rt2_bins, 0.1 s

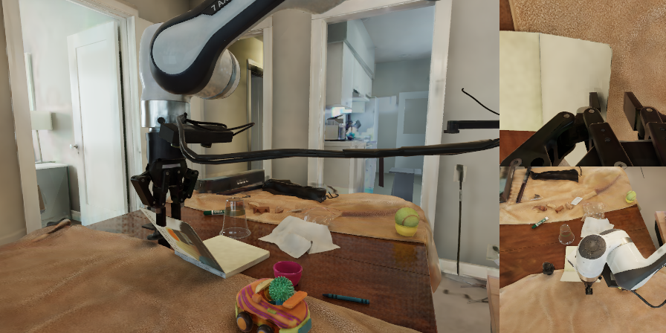R 646 216 150, 0 1 -100, 3 100 1, 31. Camera 203 552 315, 59 -80 -12, -80 -59 -1

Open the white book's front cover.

0 128 135 120 127 128 128 167
